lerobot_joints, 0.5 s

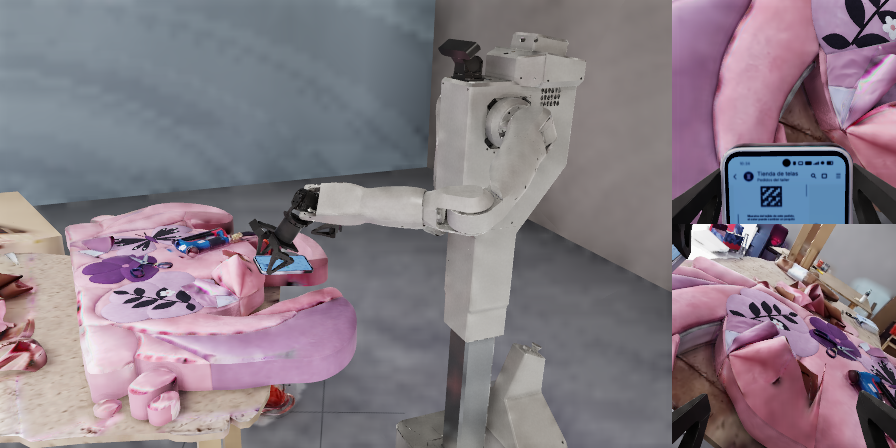R joints 1 -7 26 116 22 -38 -10, 595 -52 288, 99 3 -14, 10 -88 47, 89. L joints 66 39 -73 -79 124 30 -49, 788 151 257, 55 -17 -82, 10 -96 26, 77. Torso joints -40. Base. Camera 1136 1704 946, -32 -88 -34, -94 34 0
{"right_j1.pos": 0.7, "right_j2.pos": -7.2, "right_j3.pos": 25.7, "right_j4.pos": 115.5, "right_j5.pos": 22.0, "right_j6.pos": -38.5, "right_j7.pos": -9.8, "right_grip.pos": 99, "left_j1.pos": 66.5, "left_j2.pos": 38.9, "left_j3.pos": -73.5, "left_j4.pos": -78.7, "left_j5.pos": 124.1, "left_j6.pos": 29.9, "left_j7.pos": -48.7, "left_grip.pos": 85, "t1.pos": -40.3, "forward.pos": 0.0, "left.pos": 0.0, "turn_left.pos": 0.0}

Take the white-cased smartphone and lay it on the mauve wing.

{"right_j1.pos": 1.9, "right_j2.pos": -7.1, "right_j3.pos": 24.0, "right_j4.pos": 116.3, "right_j5.pos": 23.2, "right_j6.pos": -37.9, "right_j7.pos": -8.0, "right_grip.pos": 100, "left_j1.pos": 68.2, "left_j2.pos": 38.7, "left_j3.pos": -76.8, "left_j4.pos": -69.7, "left_j5.pos": 121.0, "left_j6.pos": 43.4, "left_j7.pos": -46.3, "left_grip.pos": 74, "t1.pos": -40.3, "forward.pos": 0.0, "left.pos": 0.0, "turn_left.pos": 0.0}
